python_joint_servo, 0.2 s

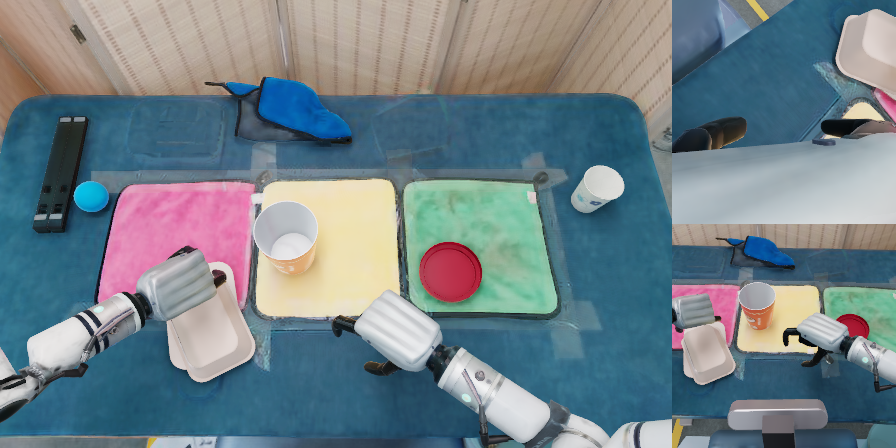R joints 49 -82 -3 -101 -83 61 -14, 323 -31 135, -19 56 -81, 69 66 30, 57, tips -5 91 131, -15 139 146, -20 83 87, -35 85 76, -54 85 73. L joints -66 -67 25 -82 86 55 32, 440 251 99, 20 23 -95, 48 -87 -11, 87, tips 5 76 142, 16 152 148, 23 82 86, 33 89 71, 50 88 64. Camera 212 -13 850, 41 1 -91, -2 -100 -2
right.servo_j([0.862, -1.432, -0.055, -1.764, -1.440, 1.063, -0.250])
right.gripper.move(0.057)
right.move_thumb(-0.005, 0.091, 0.131)
right.move_index(-0.015, 0.139, 0.146)
right.move_middle(-0.020, 0.083, 0.087)
right.move_ring(-0.035, 0.085, 0.076)
right.move_little(-0.054, 0.085, 0.073)
left.servo_j([-1.144, -1.163, 0.435, -1.440, 1.503, 0.967, 0.552])
left.gripper.move(0.087)
left.move_thumb(0.005, 0.076, 0.142)
left.move_index(0.016, 0.152, 0.148)
left.move_middle(0.023, 0.082, 0.086)
left.move_ring(0.033, 0.089, 0.071)
left.move_little(0.050, 0.088, 0.064)

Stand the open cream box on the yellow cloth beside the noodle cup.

right.gripper.move(0.055)
left.servo_j([-1.146, -1.189, 0.428, -1.433, 1.470, 0.940, 0.598])
left.gripper.move(0.094)
